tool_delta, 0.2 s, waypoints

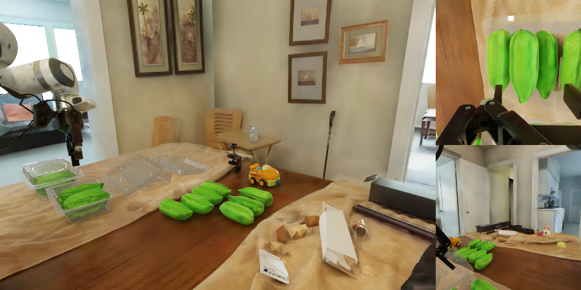R -455 276 833, 26 84 -47, -54 53 65, 72. Camera 435, 0 27 96, 100 2 0

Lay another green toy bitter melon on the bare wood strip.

R500500510497500500501
